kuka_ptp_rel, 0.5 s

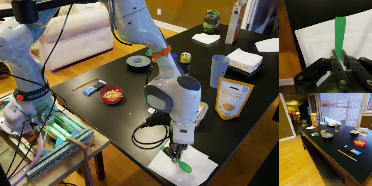R joints -56 42 -11 -113 20 153 19, 219 -547 23, 0 2 -100, 98 -18 0, 16. Camera -312 -816 716, 63 53 -57, 65 -76 0

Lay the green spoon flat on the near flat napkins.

PTP_REL {A1 0.50, A2 0.06, A3 -0.52, A4 0.07, A5 0.68, A6 -0.07, A7 -0.46}
GRIP(0.0)
